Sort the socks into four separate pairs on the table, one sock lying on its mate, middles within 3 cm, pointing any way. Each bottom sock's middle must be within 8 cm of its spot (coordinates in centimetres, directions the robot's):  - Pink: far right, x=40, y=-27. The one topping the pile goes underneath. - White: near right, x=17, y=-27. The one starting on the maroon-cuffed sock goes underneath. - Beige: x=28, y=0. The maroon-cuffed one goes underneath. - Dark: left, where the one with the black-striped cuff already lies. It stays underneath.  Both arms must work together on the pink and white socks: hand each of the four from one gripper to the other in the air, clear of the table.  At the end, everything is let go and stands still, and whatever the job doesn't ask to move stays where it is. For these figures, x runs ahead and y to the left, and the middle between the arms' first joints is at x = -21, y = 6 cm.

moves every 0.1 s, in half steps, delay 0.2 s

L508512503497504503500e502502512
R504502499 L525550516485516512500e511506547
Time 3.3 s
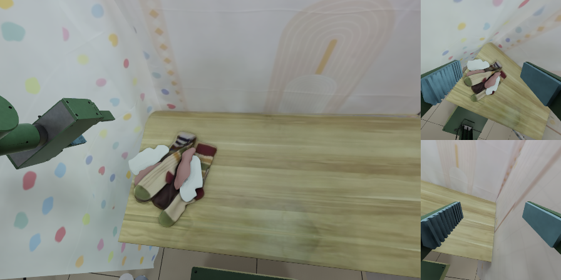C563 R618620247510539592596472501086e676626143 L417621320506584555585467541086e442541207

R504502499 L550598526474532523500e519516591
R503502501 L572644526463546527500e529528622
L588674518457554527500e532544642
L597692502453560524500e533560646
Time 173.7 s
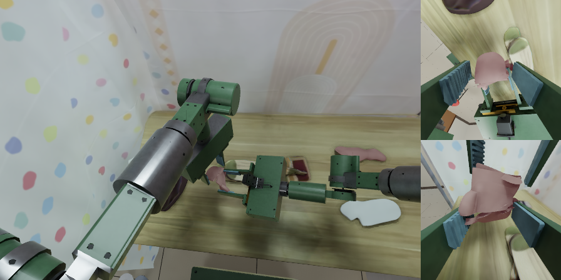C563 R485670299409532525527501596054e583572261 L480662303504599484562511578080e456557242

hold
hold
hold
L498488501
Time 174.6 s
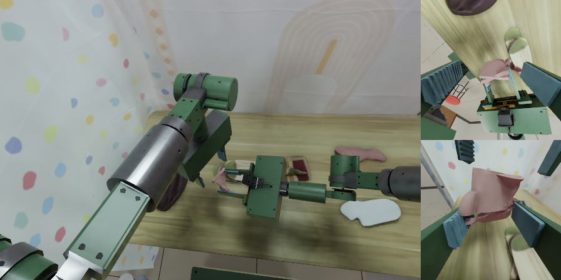C563 R485670299409532525527501596054e583572261 L479657303504598483562511578086e455555241

L492472501e504498488
L496484501e509502490
L498496501
hold
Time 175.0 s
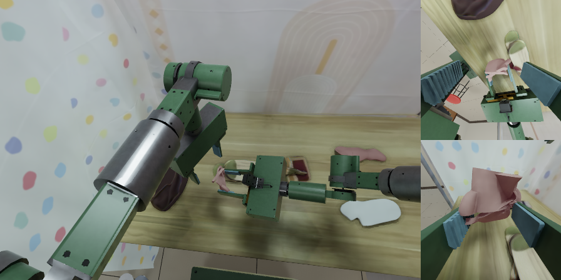C563 R485670299409532525527501596054e583572261 L476652304504599484561511579086e454554240

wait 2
R502500499501500497500e499496496
R508498499507496495500e497490493
R515496501512490493500e496486491
R524496502517484487500e497482486
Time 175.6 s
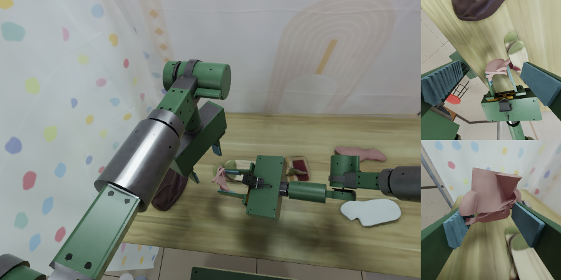C563 R486670299409534525526499597054e583571260 L477652304504599484561511578086e454554239

R533498503520480484500e497476480
R542498503525476480500e493472477
R553500506526474477500e492470473
R564502510526474473500e493468471
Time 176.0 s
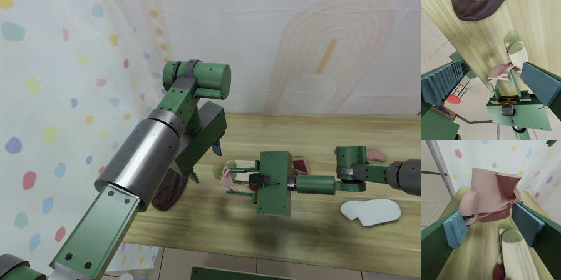C563 R493670299410541517511483598054e582566257 L477652304504599484561511578086e454554239

R574504515527474469500e492466469
R584502518528474466500e492466467
R592500523525474465500e492468467
R598496527523478464500e492470467
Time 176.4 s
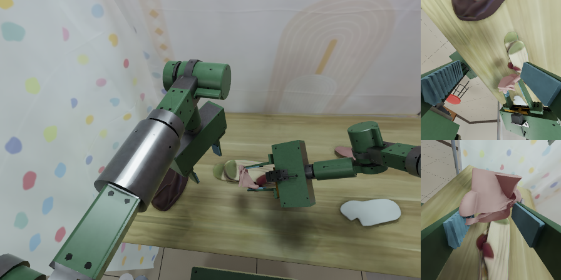C563 R508671301418557509486465593054e581560251 L477652304504599484561511578086e454554239

R599492529523482464500e494470466
R594488529519484465500e494474468
R586484530516486468500e495478474
R572484526514490474500e494484479
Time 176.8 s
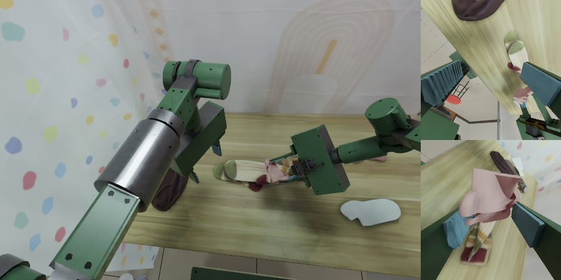C563 R528670307435575508463458583054e579554245 L477652304504599484561511578086e454554239

R554488518510494481500e496488482
R531492510507496489500e496492491
R512496504e499498496
R503498501
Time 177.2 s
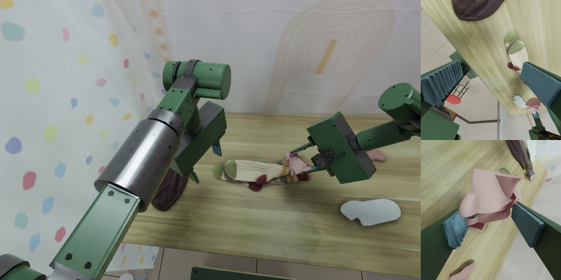C563 R540668311446583511452459578054e579552241 L477652304504599484561511578086e454554239

hold
hold
hold
R518512504503498492500e499502503
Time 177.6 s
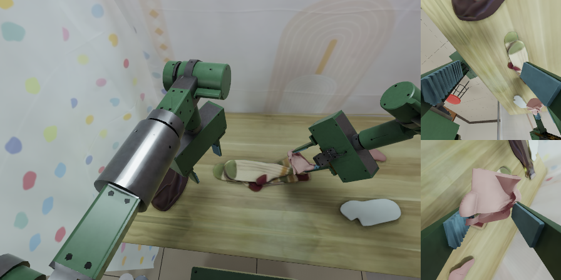C563 R540668311446583511452459577054e578551241 L477652304504599484561511578086e454554239

R565540514514488475500e496506506
R621568525526474456500e492510512
R659578532532462439500e489512515
R676568536536452431500e487514516
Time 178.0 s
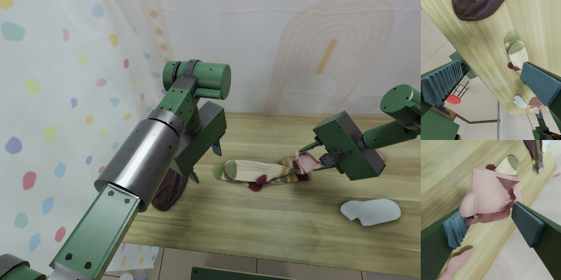C563 R554675314460590516438460567054e577552241 L477652304504599484561511578086e454554239

R669548539534446432500e489514517
R643528538526446439500e489514515
R602512532518452452500e490512514
R558504519511470472500e494506507
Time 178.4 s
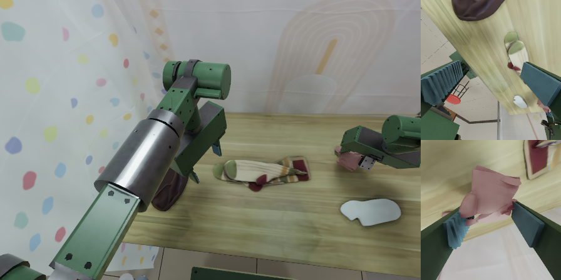C563 R588686322497595532405488529054e575554244 L477652304504599484561511578086e454554239

R521502505505488490500e499502503
hold
hold
hold
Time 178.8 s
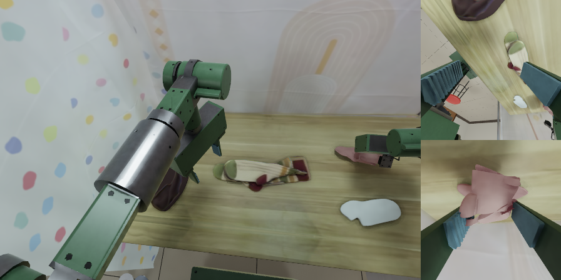C563 R596687325505593537401499516054e574556246 L477652304504599484561511578086e454554239

hold
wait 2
R499512496492500501500e500508511
R493536488475500503500e503528531
R490552478465500505500e507542547
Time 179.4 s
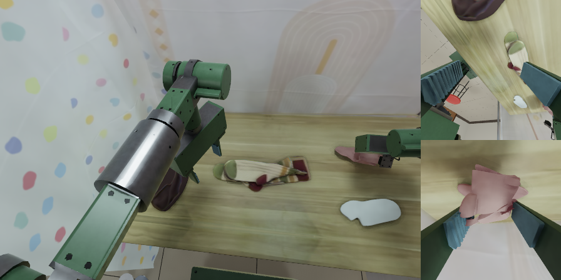C563 R596688324504594535401499515054e575557247 L477652304504599484561511578086e454554239

R492544478470500505500e506536538
R496522489486500503500e503518518
R499506498
hold
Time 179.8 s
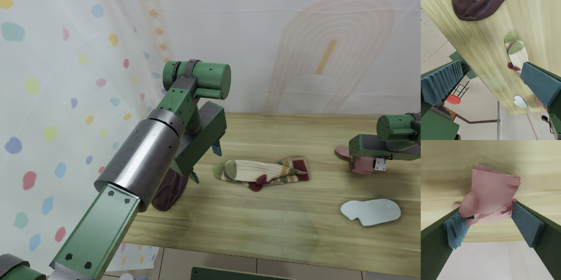C563 R594696321502599516401499516054e575562253 L477652304504599484561511578086e454554239

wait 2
R502506510
R503510518
R503512518
R500508511
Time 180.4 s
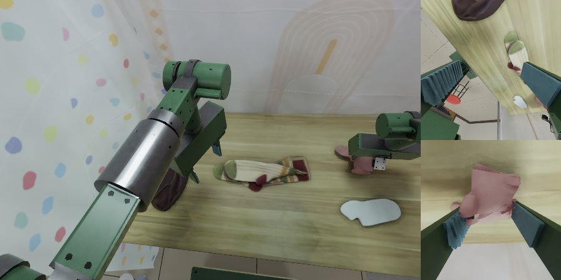C563 R594696323502599517401499515054e575564254 L477652304504599484561511578086e454554239

R502506510
R503506514
R501506515502500499500
R500506513e515504505
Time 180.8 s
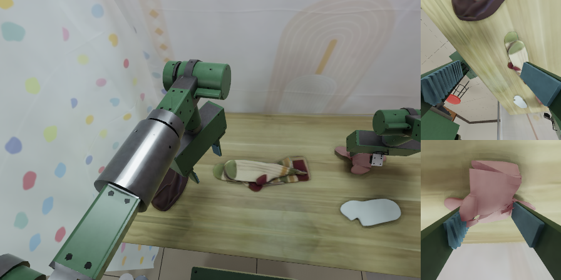C563 R594698326502599517401499515054e576566257 L477652304504599484561511578086e454554239

R502504512e518504504
R502504512503500501500
R501504508
R500504506502500499500
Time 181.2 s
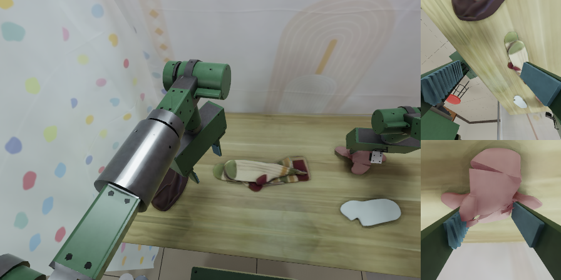C563 R595699328502598518401499515054e578567258 L477652304504599484561511578086e454554239

R500504506504500499500
R500504506506500500500
R501504508
R500506506504500499500
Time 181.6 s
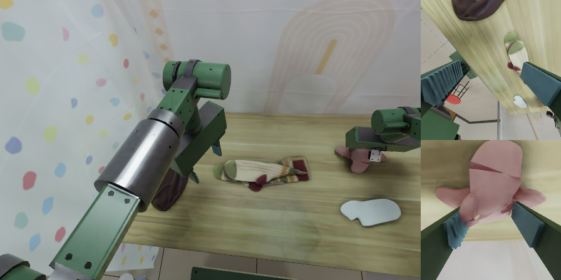C563 R595699330502598521401499515054e578568258 L477652304504599484561511578086e454554239

R500506506506500498500
R501502508e509500501
R501504508504502500500e513500501
R501504508504500500500
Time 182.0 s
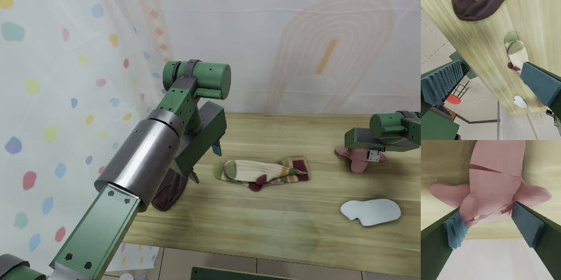C563 R595700331503597524401500515054e578568258 L477652304504599484561511578086e454554239

R502504506504500499500
R500506506506500498500
R500504506
hold
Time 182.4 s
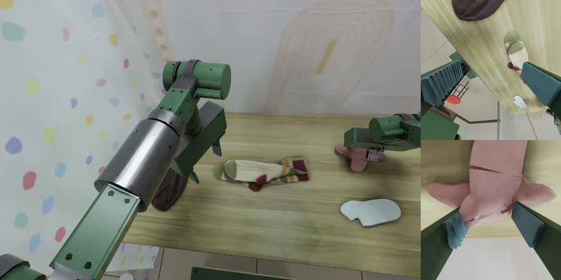C563 R596701333504596528401499516054e579568259 L477652304504599484561511578086e454554239

hold
hold
hold
R500500500501500502525
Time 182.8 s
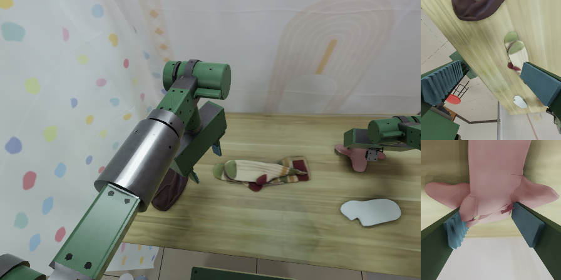C563 R596701333504596528401499516054e578568259 L477652304504599484561511578086e454554239

R500502500501500502525
R500500500500500500512
hold
hold
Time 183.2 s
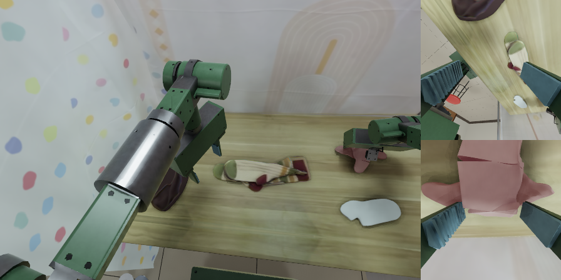C563 R596701333504596528401499516079e578568259 L477652304504599484561511578086e454554239

hold
R500488500496500501508
R500476500492500501508
R500472500492500501500
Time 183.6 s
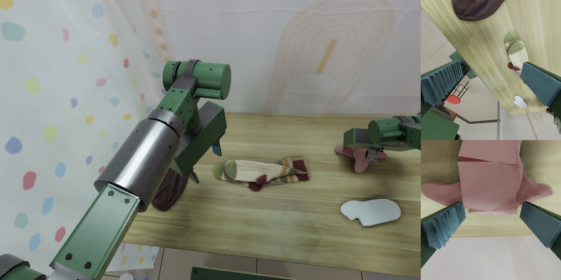C563 R596701333503596527401499516082e579568259 L477652304504599484561511578086e454554239

R500472500492500501500
R500472500492500501500
R500470500492500501500
R500470500490500502500
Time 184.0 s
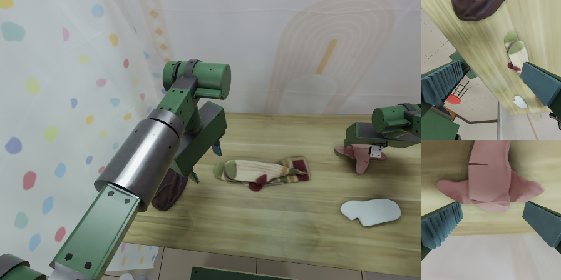C563 R596695333503598521401499516086e580567258 L477652304504599484561511578086e454554239

R500472500490500502500
R500482500
R500494500e512498498
Re512498498
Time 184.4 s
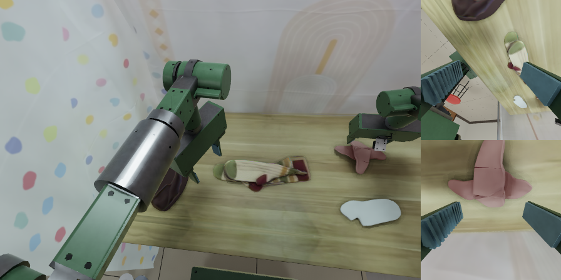C563 R595690333502599515401499516086e582566257 L477652304504599483561511578086e454554239

hold
hold
hold
Le498500501
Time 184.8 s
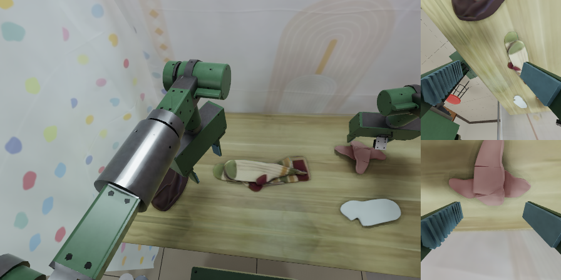C563 R595690333502599515401499515086e583566257 L477652304504599483561511578086e454554240

L499502503501504497500e499500503
L494506507501508497500e498500505
L491508510501510497500e497502508
L489510515502514495500e495502510
L485514516502518495500e494502513
L483516517502522495500e495504515
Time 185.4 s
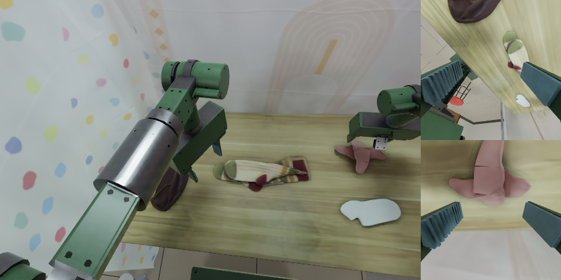C563 R595690333502599515401499515086e583566257 L476653305505599485568508573086e454555240

L480518520504524494500e493504515
L477520524504526494500e494504517
L475522524504528494500e493506520
L471524526506530493500e491506521
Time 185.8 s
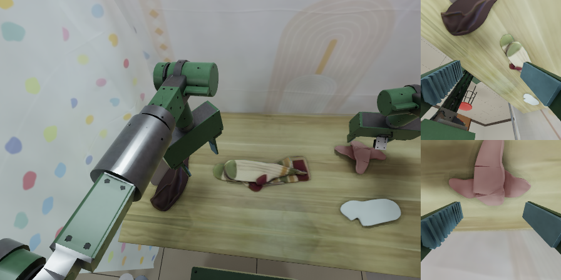C563 R595690333502599515401499515086e583566257 L472657310506599486580504560086e453555244

L468526527506532493500e491506522
L465528526506534493500e490508525
L465530526506536493500e490508525
L461530527506536493500e489510528
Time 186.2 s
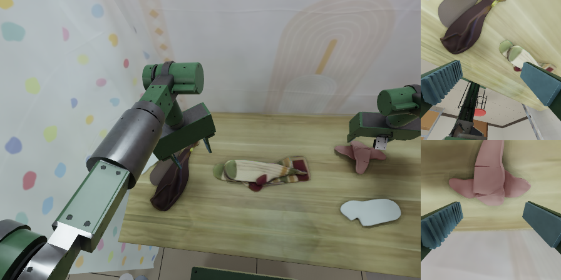C563 R595690333502599515401499516086e583566257 L465662315507599489592497538086e451557248

L459532528507536495500e489510528
L457532527507538497500e488510526
L456532525507538497500e488510526
L453534524507538497500e488512526
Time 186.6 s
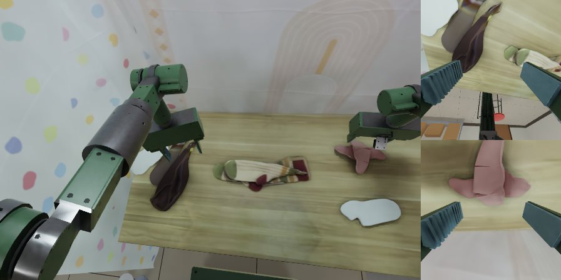C563 R595690333502599515401499516086e583566257 L457668321508599492599493511086e449559253

L451534523506538498500e487512528
L451534523506538498500e487514528
L450534521508540499500e488512526
L449532519506538500500e488512524
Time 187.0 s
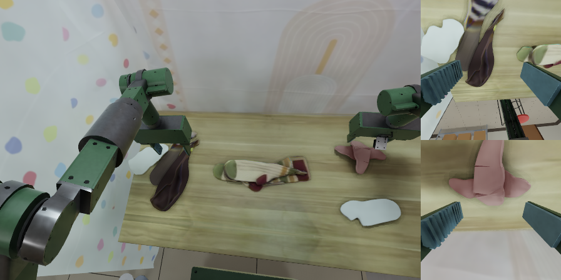C563 R595690333502599515401499516086e583566257 L447675326508600494598492481086e446561259

L451532516504536500500e488514524
L451532516505536502500e490514523
L452530514505534502500e489512521
L451528512505532502500e488512519
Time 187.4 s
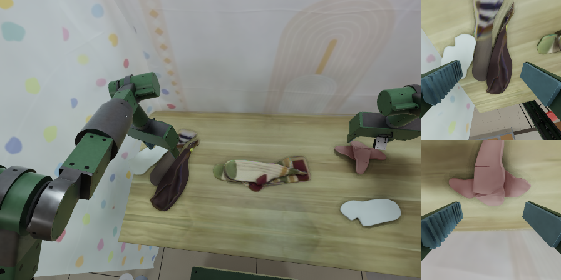C563 R595690333502599515401499516086e583566257 L437682330505600497588494454086e444564264

L452528509505532502500e490512519
L456526508503530503500e490512519
L460522507503528501500e489512517
L462520506503526501500e491510516
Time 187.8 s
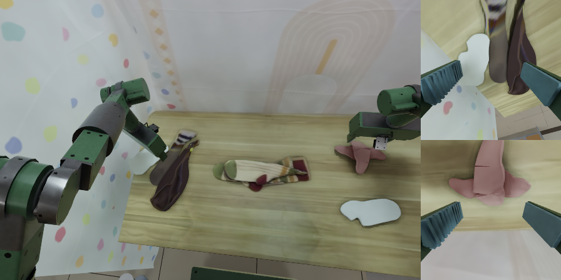C563 R595690333502599515401499516086e583566257 L427687332503600499575497434086e442566267

L465518505503522503500e492510514
L472516504501518504500e493508511
L475514503501516502500e493508511
L479512501501514502500e495506508
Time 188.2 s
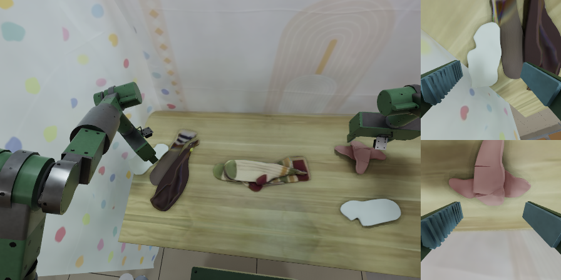C563 R595690333502599515401499516086e583566257 L420691333501600500563500422086e441568270

L484508502501508502500e498504505
L492504501e499502503
L496502500e498500501
hold
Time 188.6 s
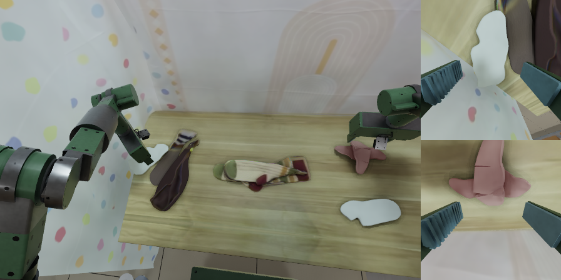C563 R595690333502599515401499516086e583566257 L417693334500600501558501418086e440569272

hold
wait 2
R492502497500504504500e504498499
R469502490499516515500e509494495
R435502482500530528500e514490491
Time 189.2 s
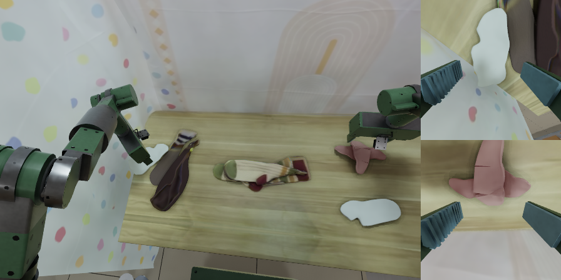C563 R595690333501599515401499516086e584565256 L417693334500600501558501418086e440569272

R403498475498544539500e520484486
R378486471493556550500e525482482
R359472467488562558500e531480480
R348454465482566565500e534478477
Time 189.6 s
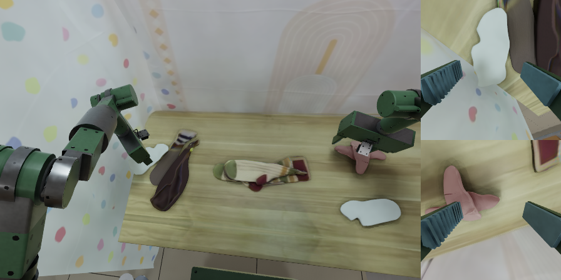C563 R576689327478596515415474547086e588563254 L417693334500600501558501418086e440569272

R342434467474568567500e535478474
R345418469467568566500e536478471
R355406467463564565500e536478470
R370398466459558562500e534480470
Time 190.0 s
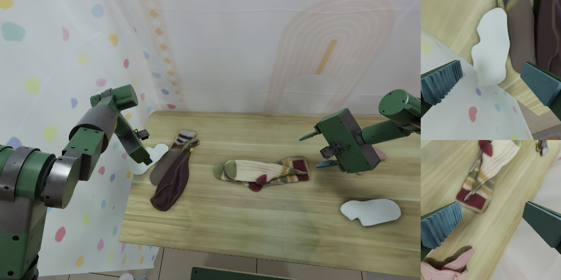C563 R542676320443580519469458585086e594558249 L417693334500600501558501418086e440569272

R388398470457550557500e530482472
R406404471461540549500e527486475
R429420476466532541500e522488479
R450438480473522530500e517492483
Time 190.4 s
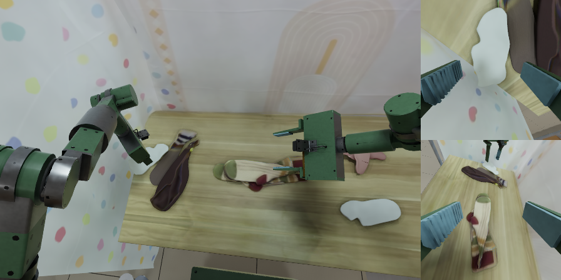C563 R518656313422558523517484597086e600555243 L417693334500600501558501418086e440569272

R472464489485512516500e509494490
R490486497496504506500e503498497
hold
hold
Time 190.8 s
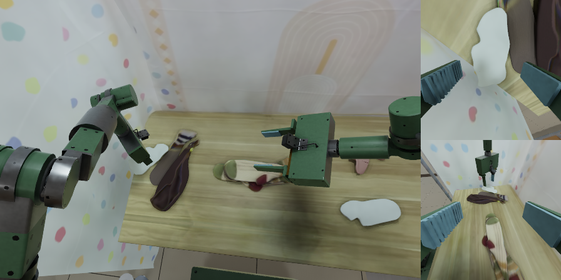C563 R511647311417549525529500596086e603553241 L417693334500600501558501418086e440569272

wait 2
L501510502
L499518503500496500500
L499522503
L499520503500494500500
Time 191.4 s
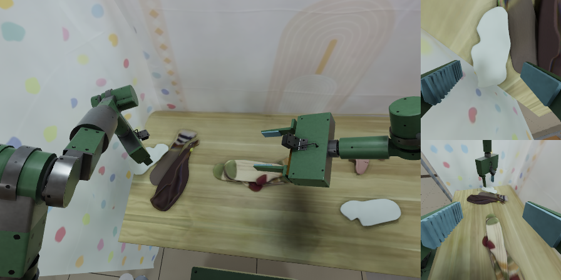C563 R511647311417549525529500596086e603553241 L417695334500600501558501419086e440570272

L498518501
L498512501500496500500
L500512500
L500512500
